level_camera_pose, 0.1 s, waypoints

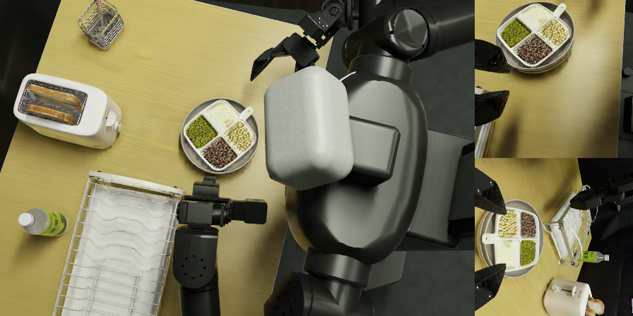R 61 1203 404, -69 41 -59, -65 0 76, 70. L -65 1197 148, 2 96 28, -9 28 -95, 23. Camera 1353, 0 98 19, 100 0 0
R515801351431541441435500576070 L484799287502596528491528405023

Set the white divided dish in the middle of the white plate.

R516798352430541441436500576070 L484799287502596528490528405024
